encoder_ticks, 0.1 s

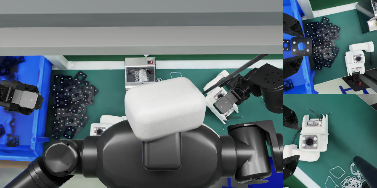R joints 13 -111 23 -149 9 21 46, 226 -306 151, 4 2 -100, 76 65 4, 62. L joints 85 49 86 -139 6 -5 -87, 177 418 290, -2 -17 -98, -97 25 -3, 44. Camera 43 42 1270, 16 0 -99, -1 -100 0
2196,780,2305,351,2152,2288,2577,62,3019,2604,3032,463,2118,1989,1058,44

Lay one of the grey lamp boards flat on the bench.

2198,781,2302,353,2153,2291,2579,62,3051,2558,3030,540,2034,1870,1086,33
